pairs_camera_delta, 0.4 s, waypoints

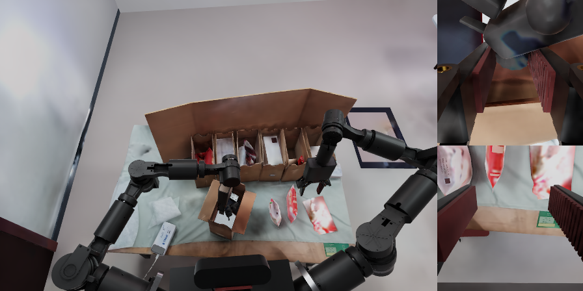R 380 195 1095, 7 63 77, 100 -9 -2, 63. L 21 292 1209, -6 66 75, -34 69 -64, 29. Camera 1300, -3 -55 -84

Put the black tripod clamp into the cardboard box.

R: position x=+0 y=+0 z=+0 grip=+1 | L: position x=-12 y=+15 z=+2 rotation rx=+10.1 ry=-3.8 rz=-1.2 grip=-11
